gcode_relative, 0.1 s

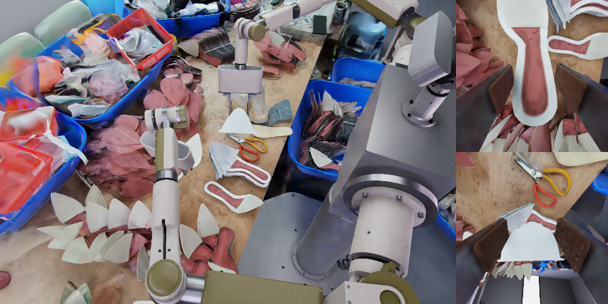R 461 -195 215, -12 32 -94, -93 -38 0, 58. L 551 108 207, 1 -19 -98, -100 2 -1, 52. Camera 175 547 1073, 24 -53 -81, -91 -41 0

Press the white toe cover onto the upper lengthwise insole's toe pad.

T1 G91 G1 X0.0 Y0.0 Z0.0 A0.0 B0.0 C0.0 S31.5
T2 G91 G1 X2.8 Y-2.4 Z-4.4 A-0.6 B-0.1 C-0.2 S25.6
